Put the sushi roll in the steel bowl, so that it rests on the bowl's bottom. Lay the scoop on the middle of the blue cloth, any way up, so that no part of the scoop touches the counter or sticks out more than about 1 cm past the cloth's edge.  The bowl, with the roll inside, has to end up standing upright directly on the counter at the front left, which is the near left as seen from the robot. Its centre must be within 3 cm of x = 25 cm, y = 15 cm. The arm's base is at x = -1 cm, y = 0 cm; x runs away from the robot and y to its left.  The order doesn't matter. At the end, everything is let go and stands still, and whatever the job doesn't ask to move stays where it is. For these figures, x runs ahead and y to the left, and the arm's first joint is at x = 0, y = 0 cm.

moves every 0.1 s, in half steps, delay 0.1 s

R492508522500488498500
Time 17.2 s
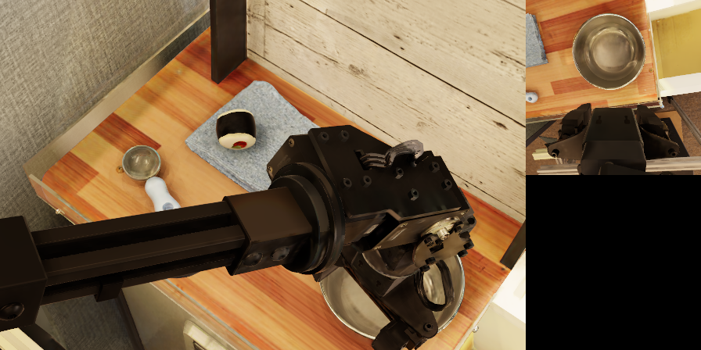C558 R517624303492599512438486577056

R488510541498474492500
R482510559496466493500
R481510567497464495500
R481512567498464492500
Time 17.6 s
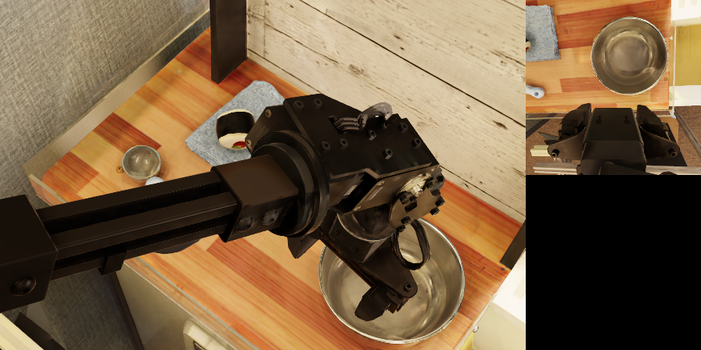C558 R513626310490599510427486567056

R481512567498464492500
R479510568498464492500
R480512570500464492500
R480512570500466492500
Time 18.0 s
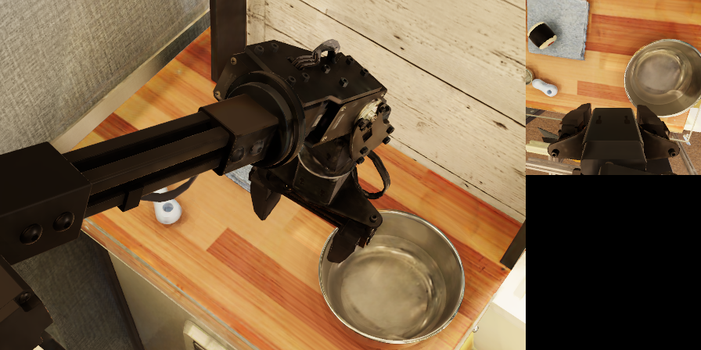C558 R507630324490599505413489548056

R480512570498466492500
R479514568498464492500
R478512570500464492500
R477514568500464492500
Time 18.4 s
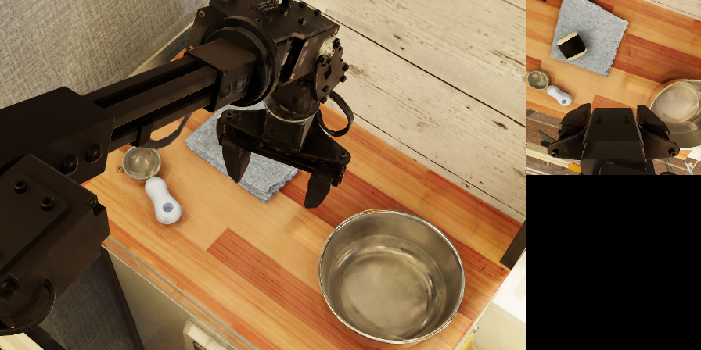C558 R503632334492600501406492533056

R480512570500464492500
R489508543501476494500
R490506539503480493500
R490506541503478493500
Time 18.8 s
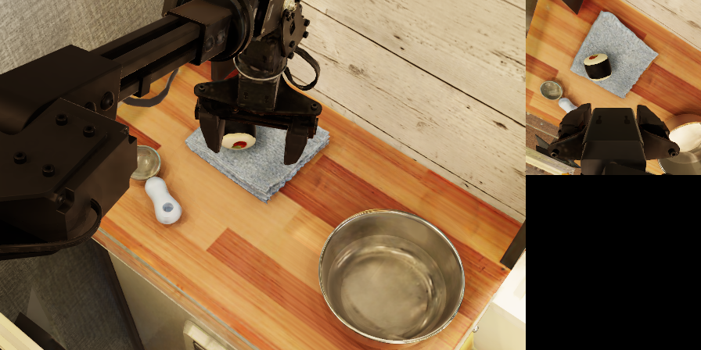C558 R499635344494600499401494516056

R489508545501476494500
R494504530501484496500
R497504525501488496500
R499504523501486496500
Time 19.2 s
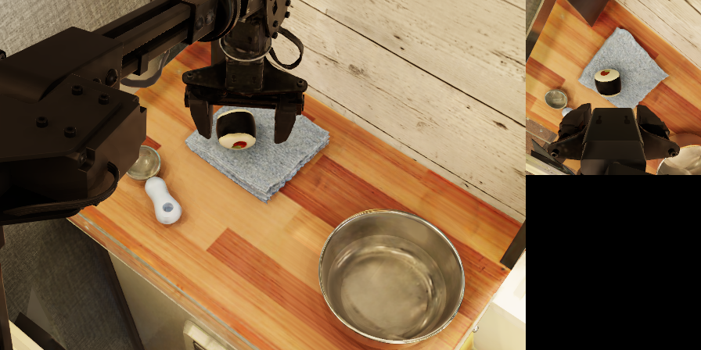C558 R497637349496600499400496506056

R499506523501486496500
R500504520503488495500
R498502521503488495500
R498502521501488496500
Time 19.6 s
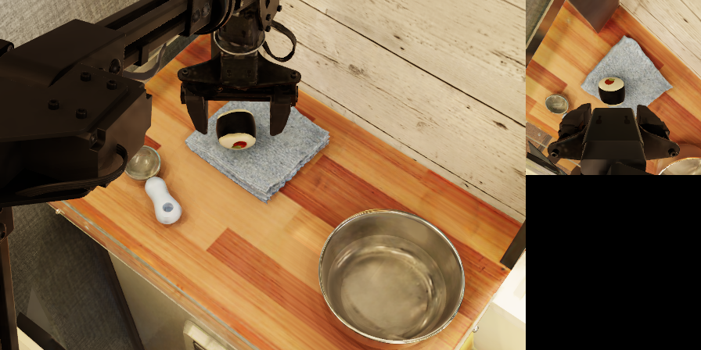C558 R495638352496600498400496500056

R500504518501488496500
R501502516504490497500
R503498514504494497500
R504496509
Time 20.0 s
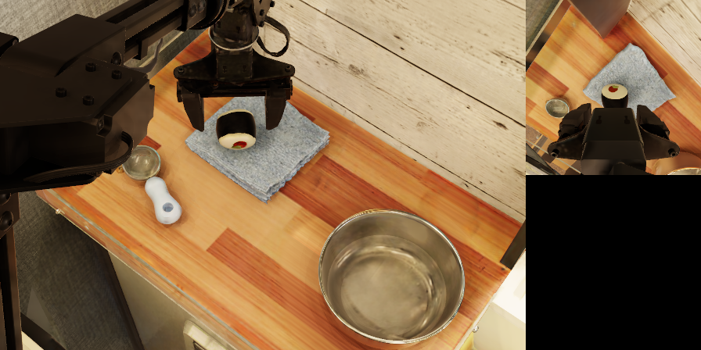C558 R495640354497600497400497495056

R504494507
R504494507504496497500
R504494509504496497500
R503496505
hold
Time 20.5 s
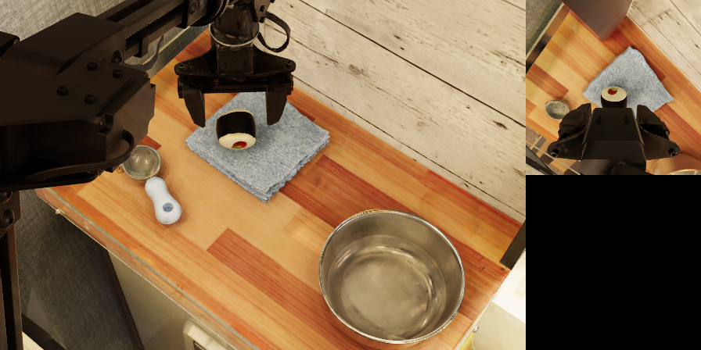C558 R495639355497600498400497494056

hold
hold
R498522500
R498546500
R498548498
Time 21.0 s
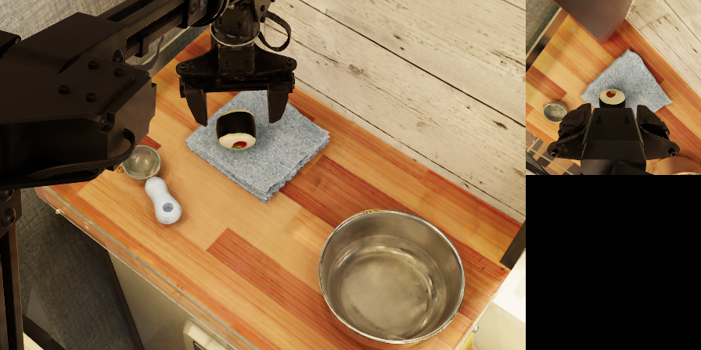C558 R495641356499600500400499493056

R497542495
R499530494
R497522495
R497514496498500500460
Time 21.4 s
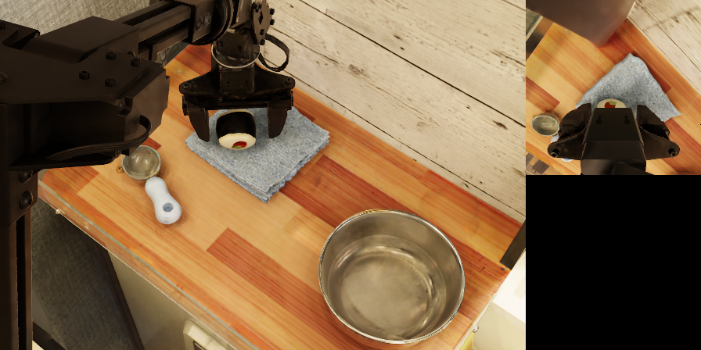C558 R495647356499600500400499493056

R499506496498500500460
R499504496500500500472
R499502496500502500491
R499504496500502500491
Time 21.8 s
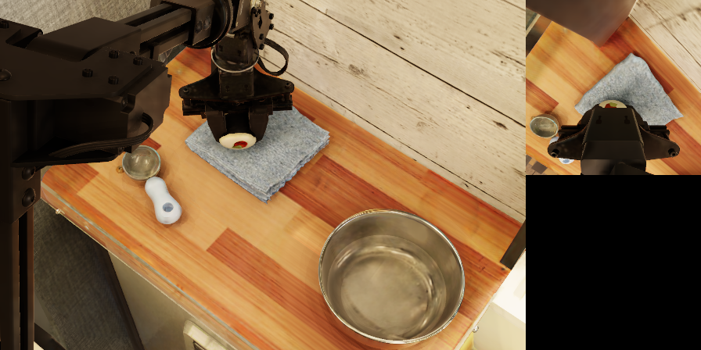C558 R495648356499600500400498493024

R499502496500500500491
R500480502
R501456506
R501444506
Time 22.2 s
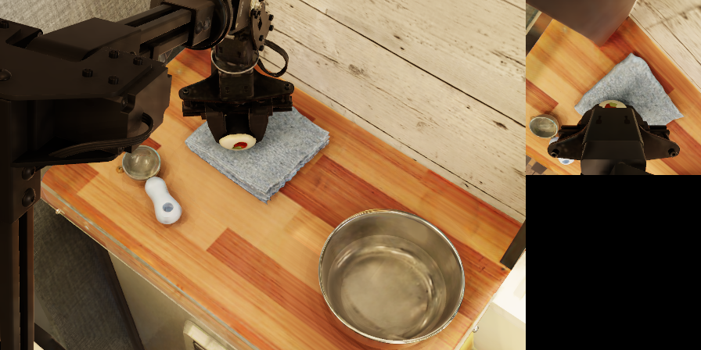C558 R495648356498600498400498493024

R501438506
R503454505
R501476504
R500490502
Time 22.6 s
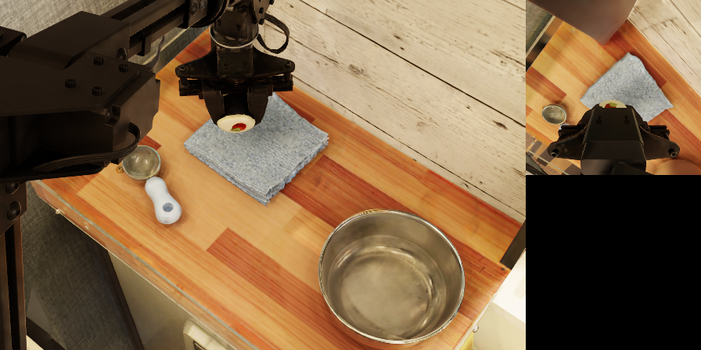C558 R495641356498600498400498493024

R502490502
R500490502
R500490502
R500492502
R500494502
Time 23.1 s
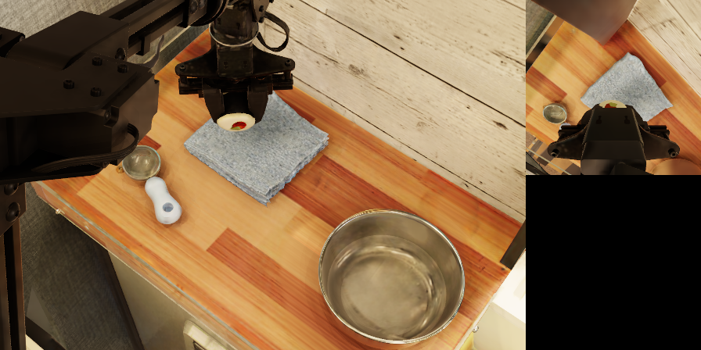C558 R495640356498600498400498493024

hold
hold
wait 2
R513486483
R524472466
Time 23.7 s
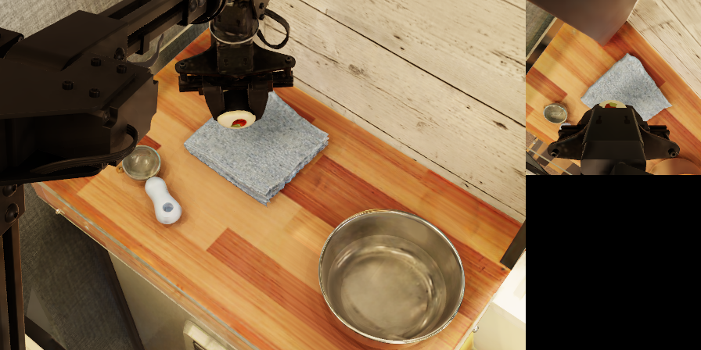C558 R495639356498600499400498492024

R535470454
R547480443
R551492438
R551496438
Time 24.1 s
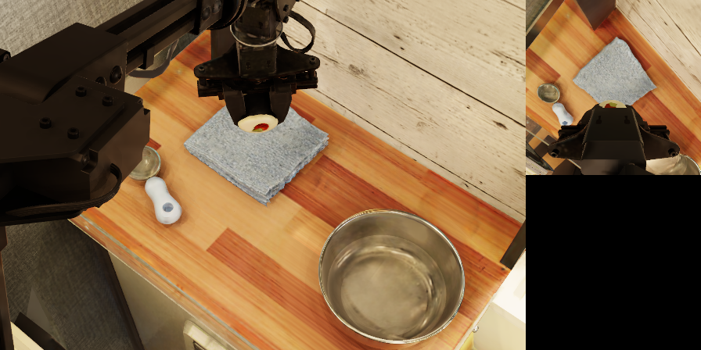C558 R501634350499600501401499490024

R551500438
R551502440
R551504438
R549504439
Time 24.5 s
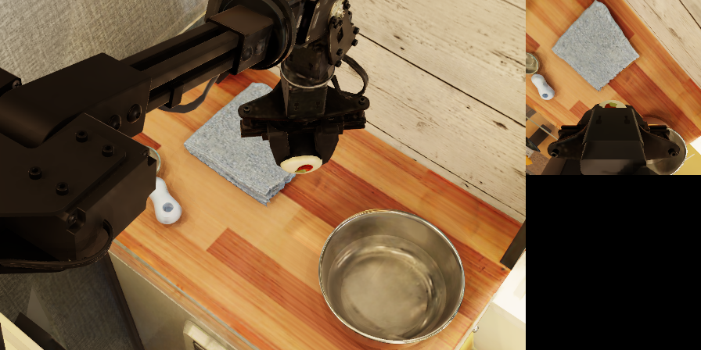C558 R509633338498600499401498490024

R549506439
R551510438
R549522441
R547532441
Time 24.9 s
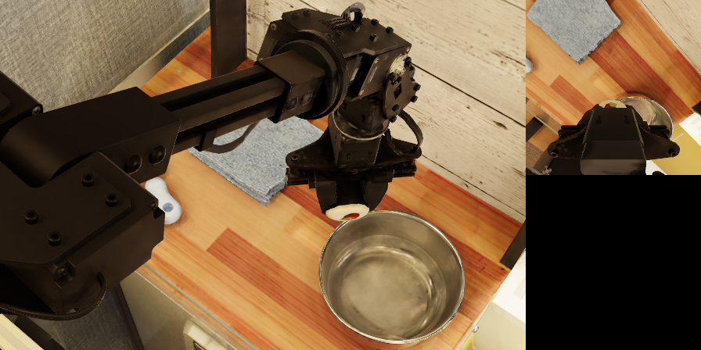C558 R518634328497600499401497490024

R537542450
R528546459
R518544468
R510544478
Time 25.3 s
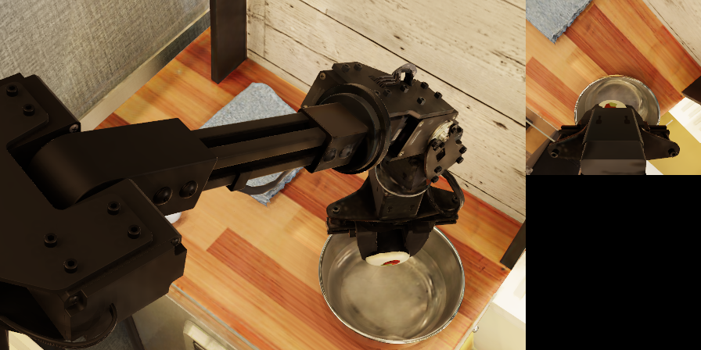C558 R525638320500600501400500491024

R505540485
R503536487
R501532487
R502530489
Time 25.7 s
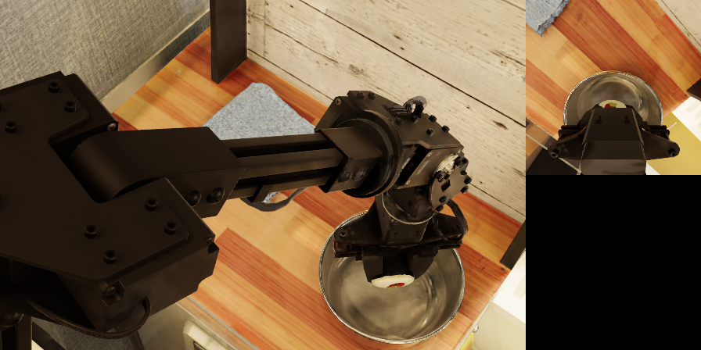C558 R527644319499600501400500491024

R500528490
R500528492
R498528492
R498524490
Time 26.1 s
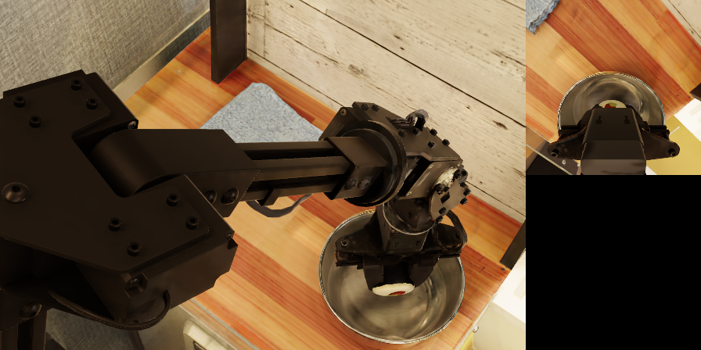C558 R527647319499600501400500491024

R498518490498502502520
R498512492498502502520
R499512494498502500513
R498512492
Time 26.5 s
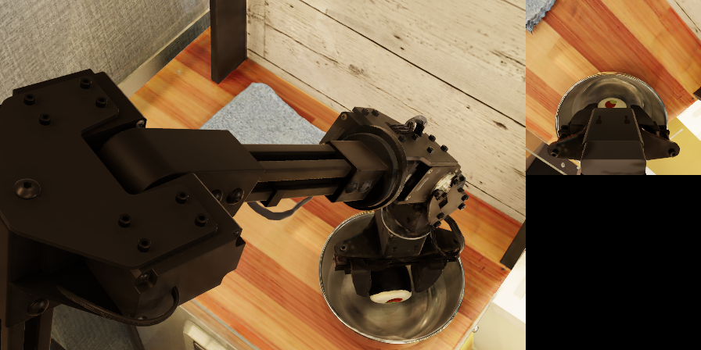C558 R527648318499600501400499491041

R500512492
R499508494
R499504496
hold
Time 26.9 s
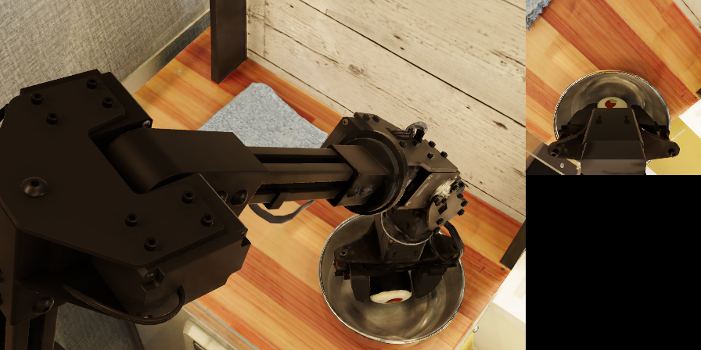C558 R527649318499600500400499492042

hold
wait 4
R505470503500496500500
R507438507500492500500
R486432511500490500500
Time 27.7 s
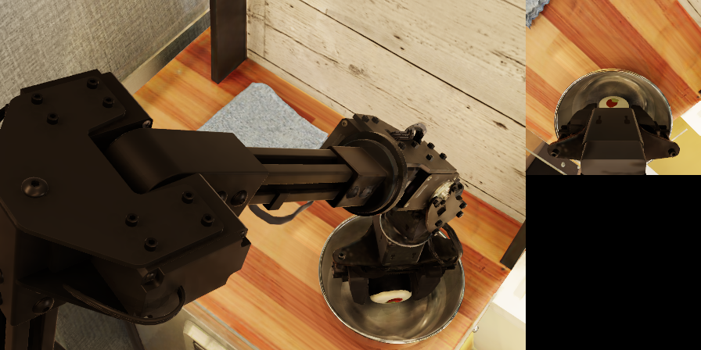C558 R526648317497600499400497491042

R470434521505490495500
R450454527504486497500
R439468533502484500500
R432482535500484500500
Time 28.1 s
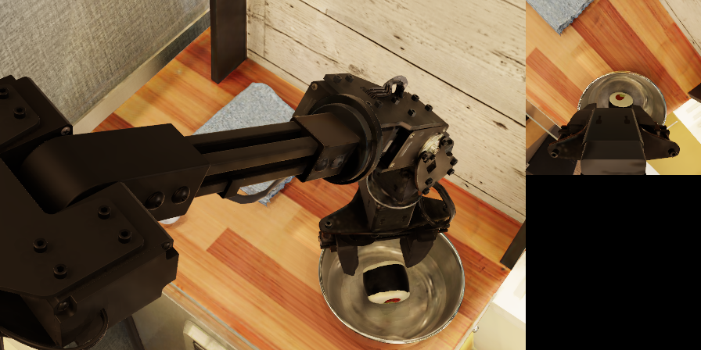C558 R522639320499600500401499484042

R432488535500486500500
R432490537500486500500
R432492537502484500500
R432492535502482500500
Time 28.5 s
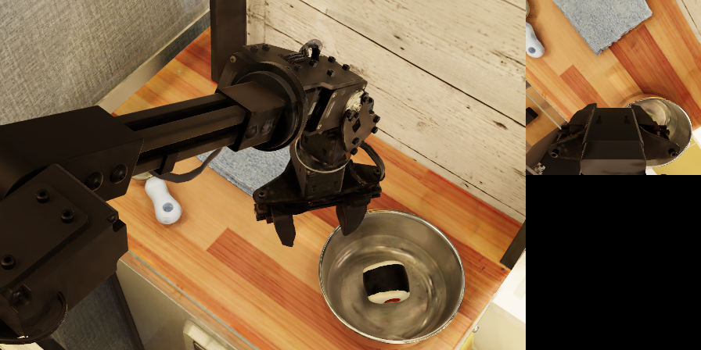C558 R510638326498600499403498476042

R432492535502484500500
R432492535502486500500
R429494533500484500500
R429500531500484500500
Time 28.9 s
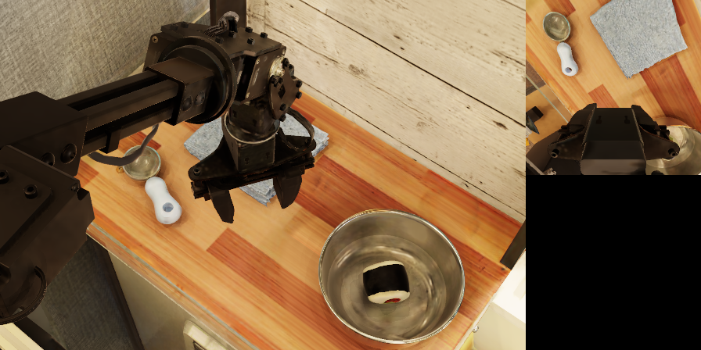C558 R497637332498600498405498468042

R429502533502484500500
R436506534500486500500
R447506531502488500500
R457506529502490500500
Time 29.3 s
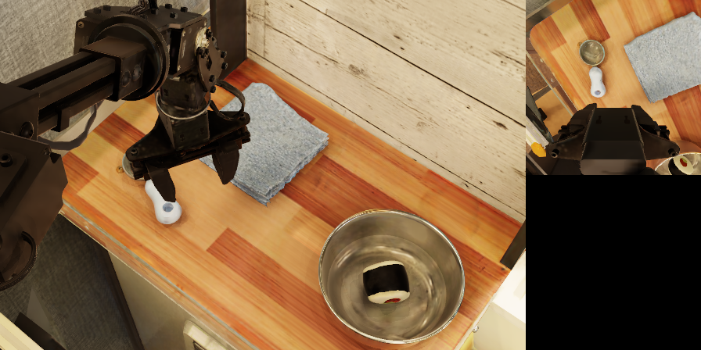C558 R485638337499600498408498460042

R473504518500492500500
R482510512500492500500
R486514509502494500500
R485516507
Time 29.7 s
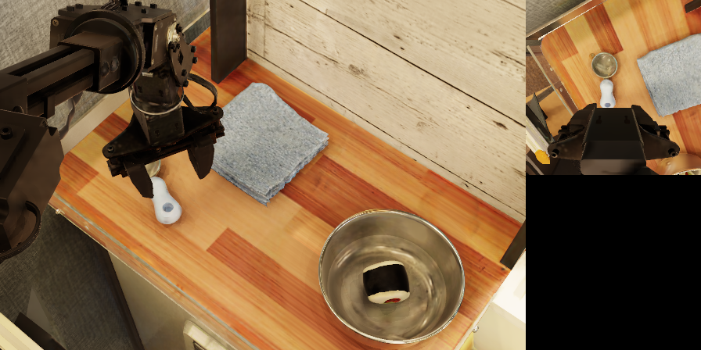C558 R481640339499600498410498457042

R484514503500494500500
R486514503
R486512503
R488514500500496500500
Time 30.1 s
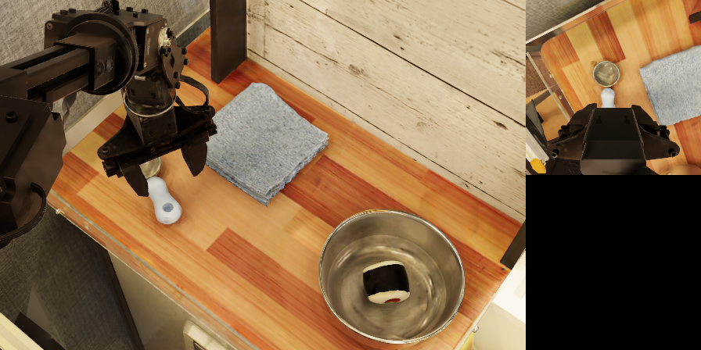C558 R480642341499600499411499454042

R490512500
R492508500
R492504502
R494500501
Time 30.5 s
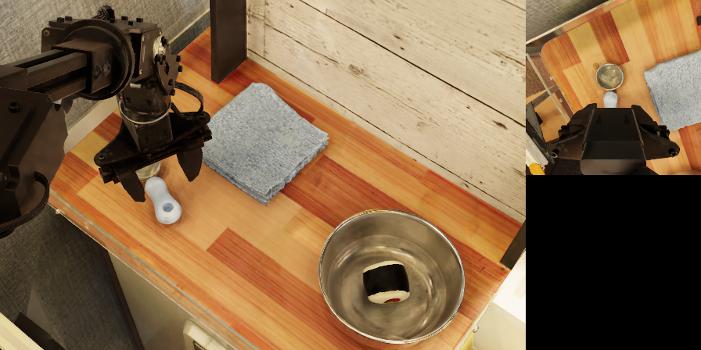C558 R479644341499600499411499453042

R494500501
R494500501
R496500501
hold
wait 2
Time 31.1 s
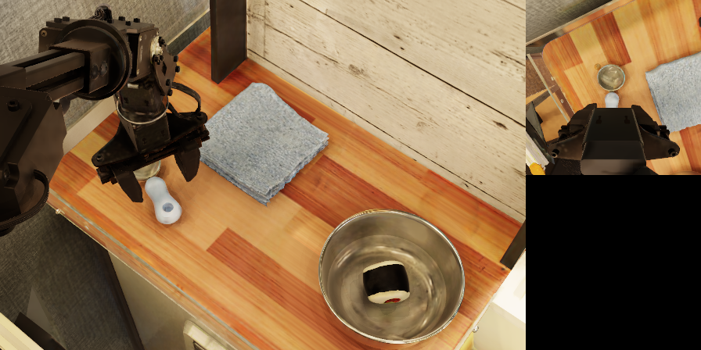C558 R478644341499600499412499453042

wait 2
R498516500
R498534500
R500538498
R499532496
R499522496
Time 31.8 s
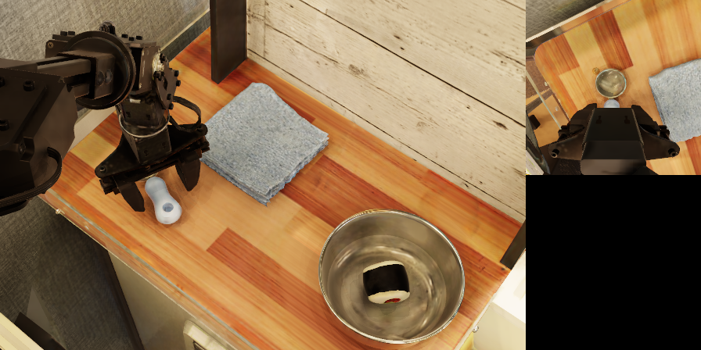C558 R478650341499600500412499453042

R500516498
R500508498500500500465
R500504498500500500465
R500502500500500500478
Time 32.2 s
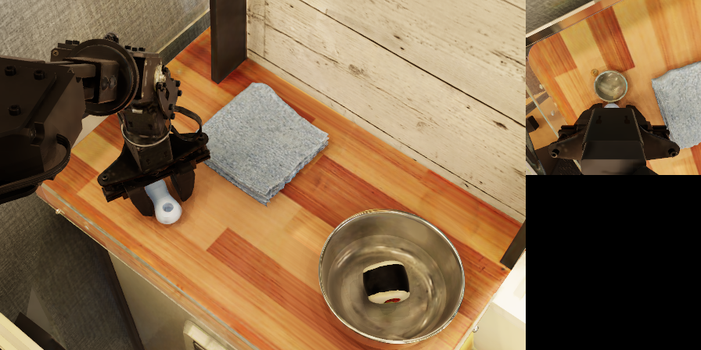C558 R478652341499600499412499453024

R500500500500500500489
R502502498498500500489
R502502500500500500489
R501482506
R502462510
R502450508
R502444508
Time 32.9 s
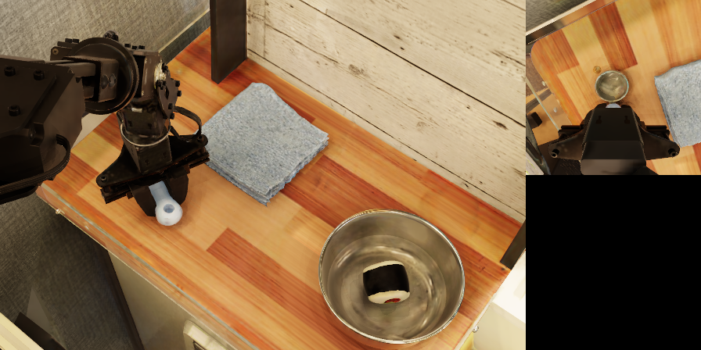C558 R478650340499600496412497453019

R502460508
R504478507
R501488504
R501490504
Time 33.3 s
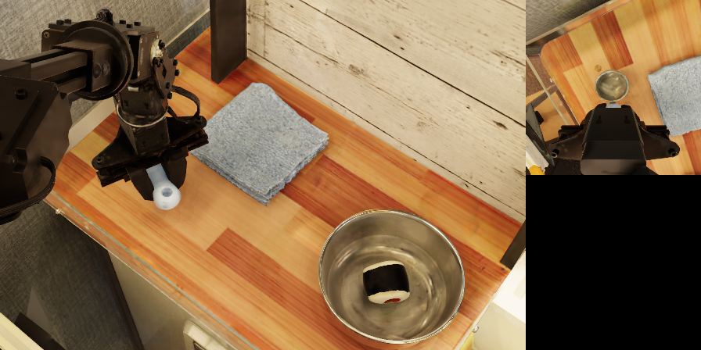C558 R478646341499600497412498453019

R503490504
R500492502
R500494502
hold
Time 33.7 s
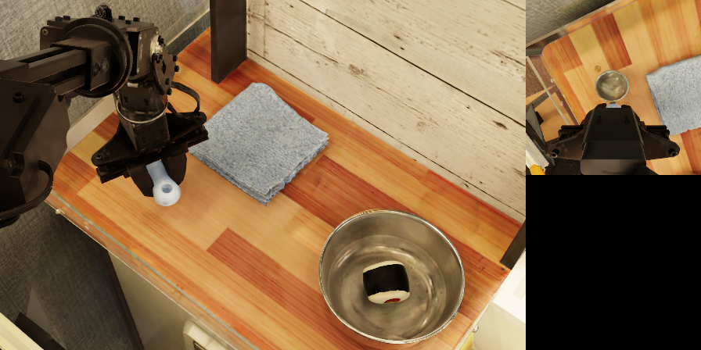C558 R478645341499600498412498453019

hold
hold
R527504511500512500490
R551508520500524502490
R565510525498530502490
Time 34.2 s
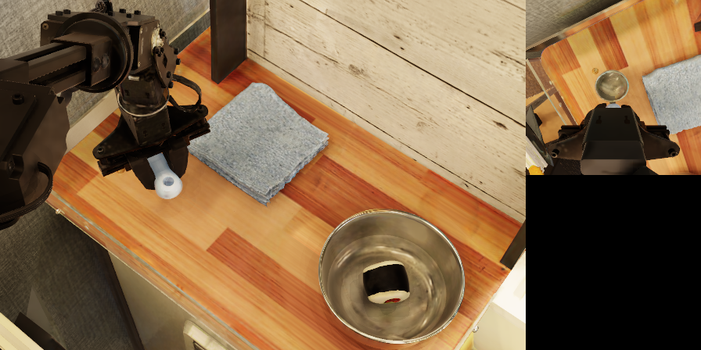C558 R480644343500600501411500455019

R568514525496534501490
R563514526498532500490
R553516522496526503490
R542516514496520503490
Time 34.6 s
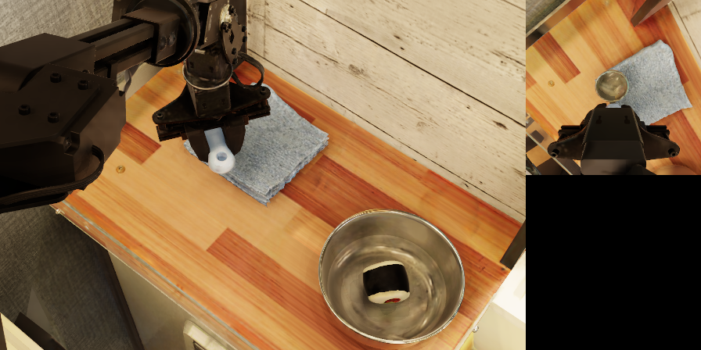C558 R492644349500600501404500473019

R535518511496518501490
R526520509496516501490
R522522506496512503490
R517520505498510502490
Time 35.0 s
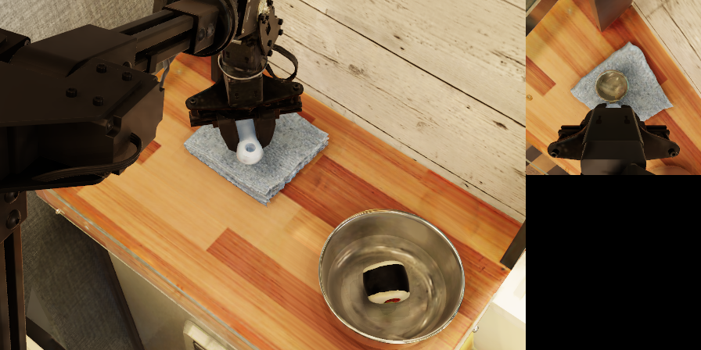C558 R498645353500600501401500484019

R515518503498510502490
R511518502498506502490
R508522500
R508524500
